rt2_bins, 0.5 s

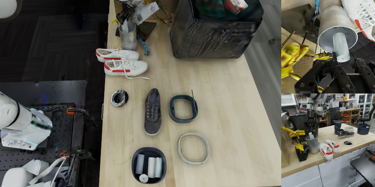R 438 500 194, -29 29 -91, -71 -70 0, 33. Camera 481 -261 845, 2 46 -89, 100 -6 -1

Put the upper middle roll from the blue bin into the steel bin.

0 127 129 102 133 134 134 254
